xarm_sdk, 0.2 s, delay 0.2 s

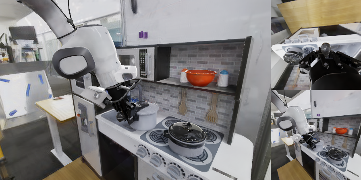R 543 -149 155, 32 -7 -95, 17 98 -2, 29. Camera 196 -467 405, 75 60 -27, 62 -78 -2
arm.set_servo_cartesian([542.7, -149.0, 155.1, -179.0, 19.0, 170.4])
arm.set_gripper_position(283)

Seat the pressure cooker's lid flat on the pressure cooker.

arm.set_servo_cartesian([573.5, -129.1, 159.5, -180.2, 19.7, 195.9])
arm.set_gripper_position(4)
